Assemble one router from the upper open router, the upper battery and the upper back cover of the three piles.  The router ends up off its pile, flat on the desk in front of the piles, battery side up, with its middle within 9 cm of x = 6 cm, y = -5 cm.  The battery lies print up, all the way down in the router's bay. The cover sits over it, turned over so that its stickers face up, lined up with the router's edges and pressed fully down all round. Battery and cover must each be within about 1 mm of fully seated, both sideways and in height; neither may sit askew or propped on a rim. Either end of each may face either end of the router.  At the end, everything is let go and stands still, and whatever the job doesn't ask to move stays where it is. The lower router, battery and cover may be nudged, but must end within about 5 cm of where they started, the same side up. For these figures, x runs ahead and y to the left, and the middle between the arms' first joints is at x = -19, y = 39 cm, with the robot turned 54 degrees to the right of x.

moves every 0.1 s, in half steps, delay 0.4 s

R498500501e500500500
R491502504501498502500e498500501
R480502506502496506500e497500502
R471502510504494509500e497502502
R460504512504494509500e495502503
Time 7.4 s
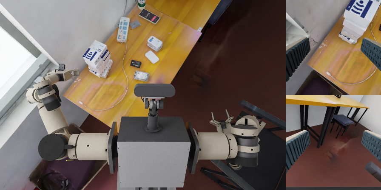C571 R629783320499532595593466512076e671759291 L403731365499582557600499503076e368717323

R451502516505492511500e492504503
R443502519506488513500e493502507
R435500521507488514500e493502507
R430498525508486516500e490504507
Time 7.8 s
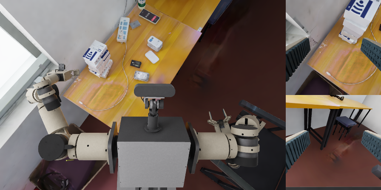C571 R624784322494531595594470515076e671759292 L403731365499582557600499503076e368717323

R424498526508484516500e489502509
R417494526510484515500e488504508
R412490527510482515500e487504509
R406490529510478515500e487502513
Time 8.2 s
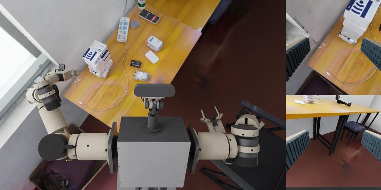C571 R610785326483525595595479523076e669760293 L403731365499582557600499503076e368717323

R402488529512478514500e486502514
R402486529510478512500e483504514
R400484530509476511500e484502515
R400482530511474509500e484500515
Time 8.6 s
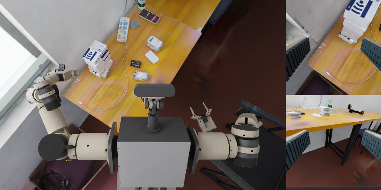C571 R591784331466516593593488536076e667760295 L403731365499582557600499503076e368717323

R404484530510476508500e482502517
R407486530509476503500e481502518
R410486531508476502500e481500518
R414488533507478500500e479500519
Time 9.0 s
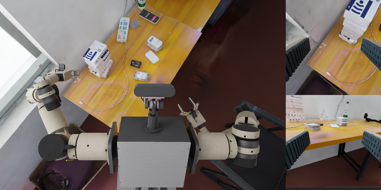C571 R568781337448506585585493552076e663761298 L403731365499582557600499503076e368717323

R416490536508478497500e477500520
R422492537507478496500e478496522
R430496539506480494500e478496522
R435498543503480491500e478496522
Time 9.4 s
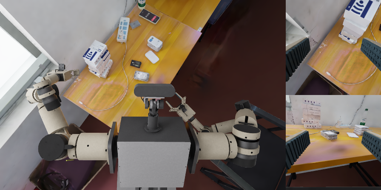C571 R547779344432499574574491567076e659761302 L403731365499582557600499503076e368717323

R443500548501482490500e478494522
R449500550499484488500e477494523
R457502550498486487500e477492523
R468502553498490487500e478492522
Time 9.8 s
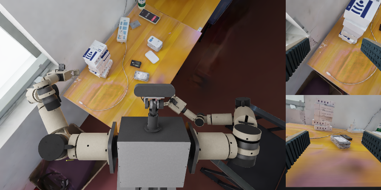C571 R530778351421500561560485578076e654760306 L403731365499582557600499503076e368717323

R475502553496492486500e478490522
R480502554493492486500e478490522
R487500552493492486500e480488520
R493498550491494487500e480488520
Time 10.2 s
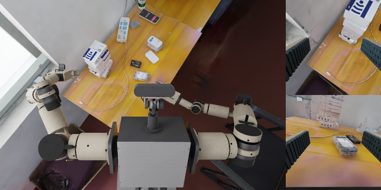C571 R519780362414509551548481585076e650759311 L403731365499582557600499503076e368717323

R500496550490498488500e482488519
R503498544488498486500e482486519
R509496542490498488500e482486519
R511494538488498489500e483486518
